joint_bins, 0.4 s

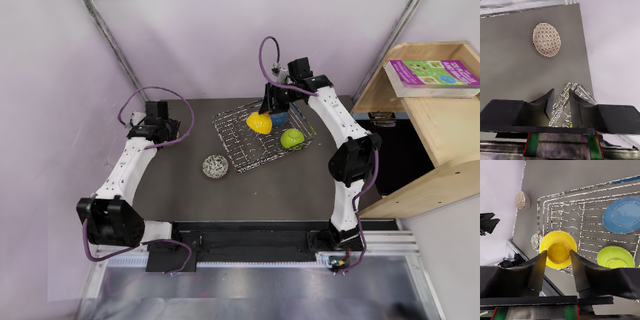R joints 18 120 122 -50 -29 12, 463 -59 239, 39 64 -66, 41 -76 -50, 52. L joints -4 79 69 -35 -21 -72, 391 308 221, 68 31 -67, 74 -34 59, 31. Camera -111 19 854, 49 3 -87, 0 -100 -4

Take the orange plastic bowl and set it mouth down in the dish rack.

130 126 114 142 151 104 98 139 161 142 120 111 126 89
